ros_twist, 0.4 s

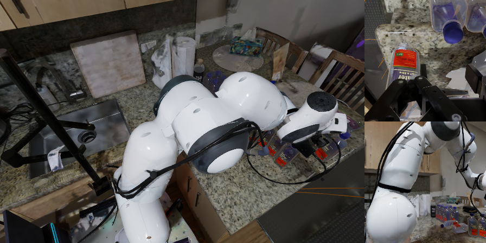R 706 -154 238, 49 -7 -87, 16 99 1, 56. Camera 0 -207 897, 38 52 -76, 80 -60 0

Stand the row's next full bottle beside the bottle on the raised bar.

twist: {linear: {x: -0.016, y: 0.026, z: -0.016}, angular: {x: 0.00, y: 0.00, z: 0.00}}
gripper: {position: 0.056}
